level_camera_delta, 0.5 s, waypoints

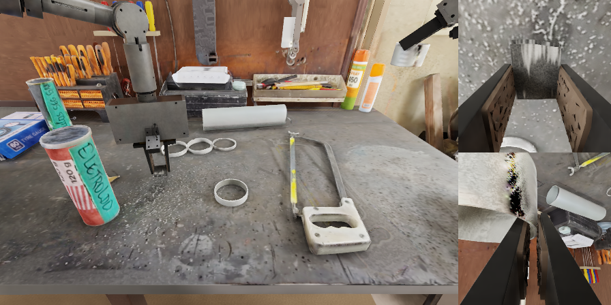R 428 49 580, -43 70 56, -79 1 -62, 4. L -164 301 426, 0 100 0, -97 0 -23, 29. Base. Head 0 32. Camera 342, 0 53 85, 100 0 0

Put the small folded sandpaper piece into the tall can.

R500500500500500500496 L486491525501500500488 E500500
